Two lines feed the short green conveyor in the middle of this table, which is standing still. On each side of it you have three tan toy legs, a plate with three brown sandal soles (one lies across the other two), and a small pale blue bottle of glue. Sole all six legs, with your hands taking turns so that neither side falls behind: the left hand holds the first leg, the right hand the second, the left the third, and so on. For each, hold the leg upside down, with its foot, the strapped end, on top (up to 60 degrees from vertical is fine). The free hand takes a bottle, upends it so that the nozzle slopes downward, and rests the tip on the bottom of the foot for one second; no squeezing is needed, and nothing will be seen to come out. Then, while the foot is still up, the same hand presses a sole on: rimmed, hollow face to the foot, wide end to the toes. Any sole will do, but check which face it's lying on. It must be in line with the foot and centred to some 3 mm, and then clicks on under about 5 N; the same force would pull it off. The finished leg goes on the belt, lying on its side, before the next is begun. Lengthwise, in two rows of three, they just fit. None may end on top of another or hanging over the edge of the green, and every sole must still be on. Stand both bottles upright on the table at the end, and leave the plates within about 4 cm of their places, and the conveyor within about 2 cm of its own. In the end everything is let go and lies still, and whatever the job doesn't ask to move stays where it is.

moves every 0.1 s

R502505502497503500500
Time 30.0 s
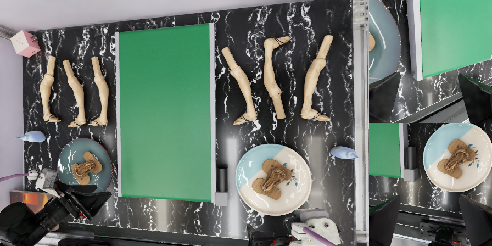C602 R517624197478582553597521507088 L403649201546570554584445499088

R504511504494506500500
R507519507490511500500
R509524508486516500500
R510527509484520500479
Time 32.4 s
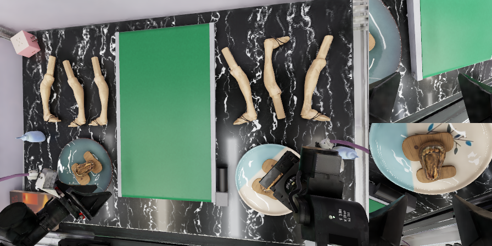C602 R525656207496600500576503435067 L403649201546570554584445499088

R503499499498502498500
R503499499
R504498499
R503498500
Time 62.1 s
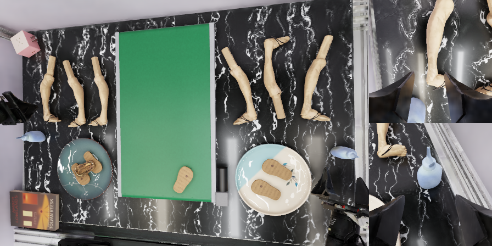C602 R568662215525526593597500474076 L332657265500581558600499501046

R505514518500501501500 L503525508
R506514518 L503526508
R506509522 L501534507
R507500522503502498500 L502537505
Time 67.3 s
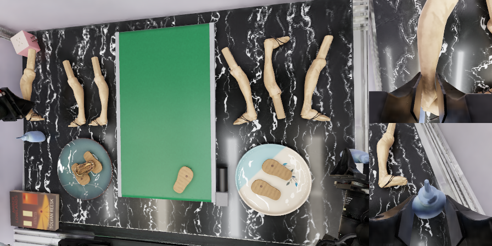C602 R572654230526526593596501473044 L332658267499582558600500502020

L501508499
L501509498
L501509497
L501509497
R491496500497499502490 L511506494496499497490
R483493500494499506490 L522503491494497495490
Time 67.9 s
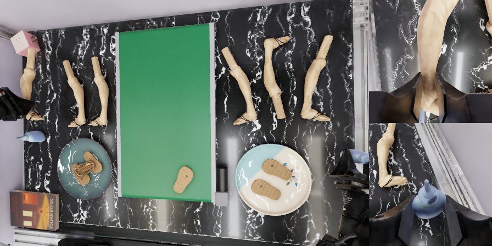C602 R571654230526527593596502473044 L333658268500582558600499503020

R473489499490499510490 L535498487491495492490
R466488500487498513490 L547494483489494490490
R466497497485499514490 L548490481488494490490
R465507493481500516490 L547483481489493491490
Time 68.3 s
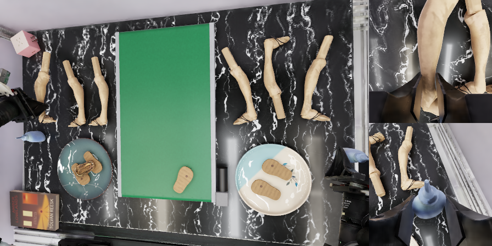C602 R563644232520532593597508476044 L345660264506587549599489507020

R465513490479500517490 L543476482490492491490
R463511490478500518490 L543470483491491491490
R463506490480500517490 L544466483492491491490
R462503489480501517490 L546466482492491491490
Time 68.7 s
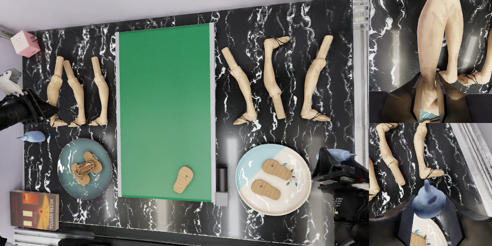C602 R553641232513547587596518477044 L358659261511591541597481515020

R462503488480501516490 L548465480491491491490
R462503488479500516490 L548463481492491490490
R462502488480500516490 L549461481492491490490
R462502487479500516490 L548462480492491489490
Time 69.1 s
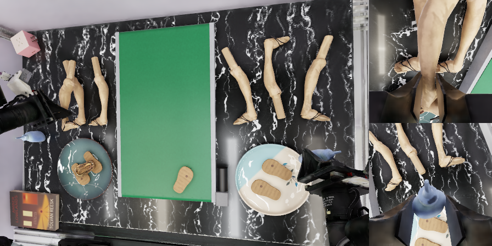C602 R542636232504558581593527476044 L372655257517593533593474525020

R461504487479500516490 L548463478491491489490
R461507487478500516490 L549464478491491489490
R462508487477500516490 L549464477491491489490
R462507487477500516490 L549465477491491489490
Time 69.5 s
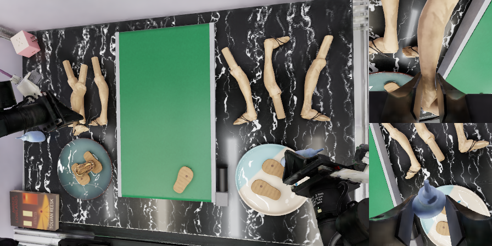C602 R531632232495568573589536473044 L385650254524593526588468535020

R461505487478500516490 L549465477490492489490
R460504486478499516490 L549465477490492489490
R458503485478498517490 L549465478490492489490
R458502486478498517490 L549470476489492489490
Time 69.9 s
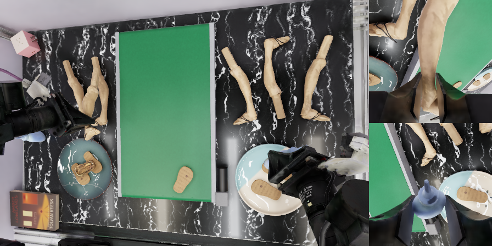C602 R523629232487575565585542468044 L398645251530593522583463542020

R457501486478498517490 L548473474488491489490
R457501485478497517490 L548474475488491489490
R456500485478497517490 L548474476488491488490
R457499484478497517490 L548471477489492488490
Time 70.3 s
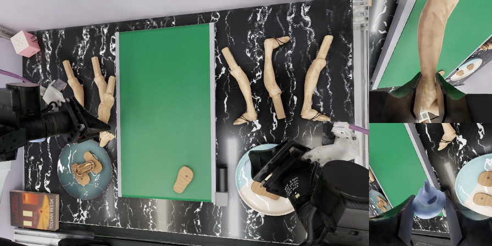C602 R511624232474581553579550463044 L413641246539591515574459554020

R455498484477497517490 L548470478489492488490
R454497484477497518490 L548470478489492488490
R457497484478497517490 L545472479489492489490
R454496483476497518490 L540475480490493490490
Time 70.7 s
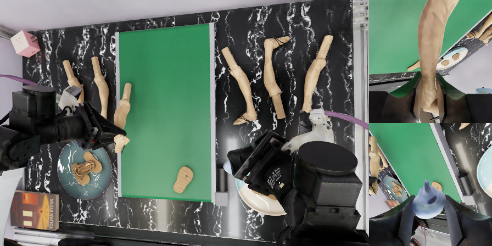C602 R500620232461582542572555458044 L427637242547588510566458562020

R452494483475497519490 L536475482491494491490
R458495484477497517490 L526477486493495493490
R456495483476497517490 L517479490496497495490
R455493482475497518490 L509482492498498497490
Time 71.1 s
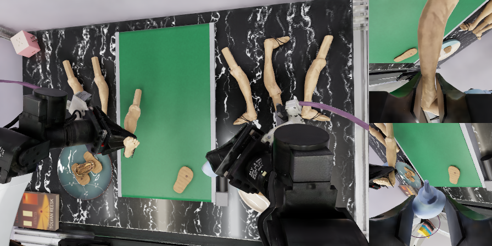C602 R489616231449581530565559452044 L434635239552585507560458568020

R460493484478497516490 L504485493
R456492484477497517490 L503487493
R455491483475497518490 L503487493
R460491485477497516490 L503487493
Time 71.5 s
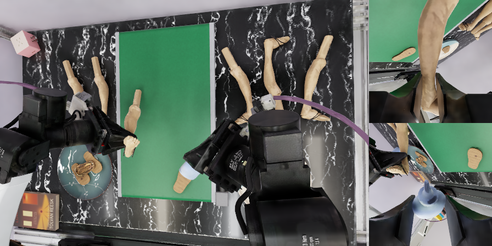C602 R478611231438576519558561446044 L435634239552585507559459570020

R457490484476496517490 L503487493
R456489483475496518490 L502488493
R461490485477497516490 L501491494
R458489485476497517490 L499493496
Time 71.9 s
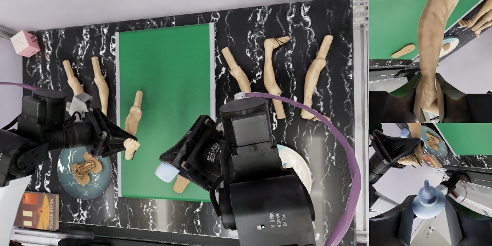C602 R467607230428569509551561439044 L435633238553585506559459569020

R457487486475497518490 L499494498
R462488487477497516490 L499496500
R463489488477496516490 L499498501
R467490488478497514490
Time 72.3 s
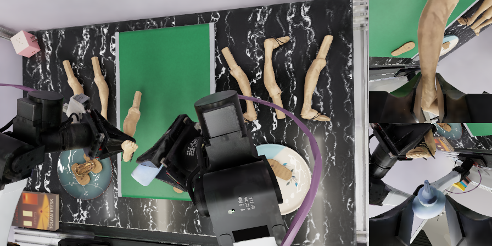C602 R457604229420560500545560433044 L435631237553585506559458569020

R471491490479497513490
R474493490481497511490 L500502501
R479494492484497510490 L500502501
R482496493486497509490 L500502501
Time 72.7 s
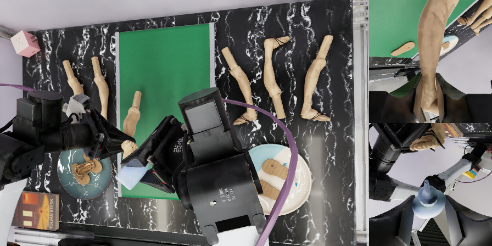C602 R451600228415552493540555427044 L435631237553585506559458569020

R484497494488497508490 L500502501
R484498495489497507490 L500502501
R483499495489497507490 L500502501
R483499495489497507490 L500502501
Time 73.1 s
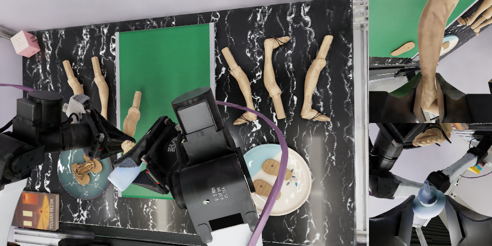C602 R448599228413549491538554425044 L435631237553585506559458569020

R484500495489497507490 L500502501
R487502495489497506490
R491504496490497505490
R493507496490497503490
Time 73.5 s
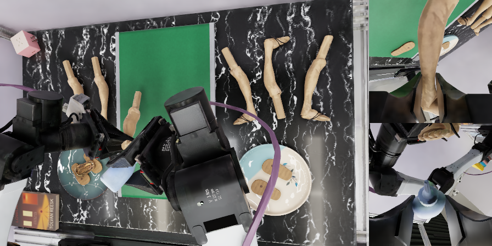C602 R446597228411545491536554424044 L435631237553585506559458569020

R494508495491497503490
R494508495491497502490
R494507495491496503490
R495508495492497502490
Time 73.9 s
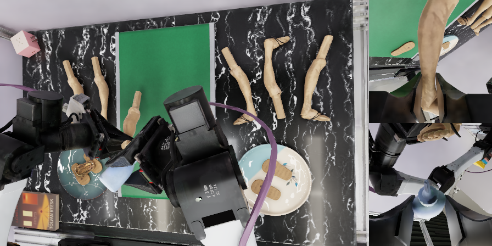C602 R445598228411543488536552423044 L435631237553585506559458569020

R497507496493498501490
R500501495497499500490
R501498495
R501499497
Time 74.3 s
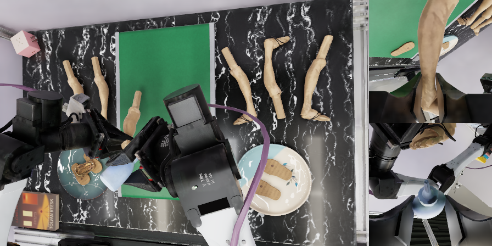C602 R444599227411542485536549421044 L435631238553585507559458569020

R501499497
R501499498
R501498498
R501497499
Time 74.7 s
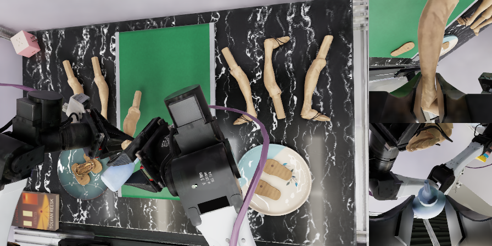C602 R444600227411542484537548420044 L435631238553585507559458569020

R500497499
R500497499
R500497499
R501497499
R501497499
R491499493
R481501486
R473504484
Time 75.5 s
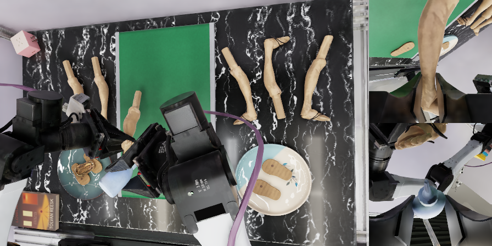C602 R443600224411542483537547420044 L435631238553585507559458569020

R471504489503501501490
R475505498504502501490
R485506508504504500490
R490509515503504499490
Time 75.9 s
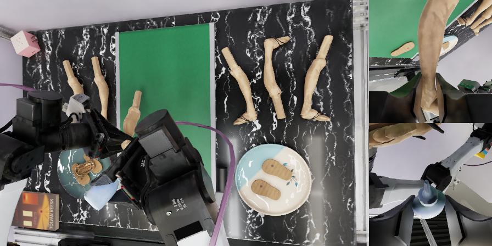C602 R435600217411541481539547421044 L435631238553585507559458569020

R494510518503504499490
R496510516503503499490
R495512516502503499490
R495515517501503498490
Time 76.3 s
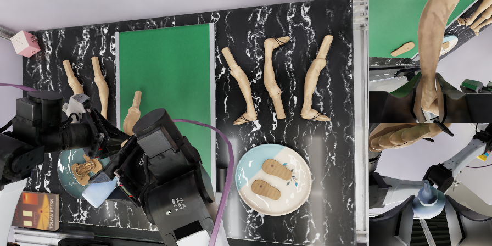C602 R434600219410541482538549422044 L435631238553585507559458569020

R495517518501502498490
R495519519500502498490
R495521520500502498490
R495520520501502498490
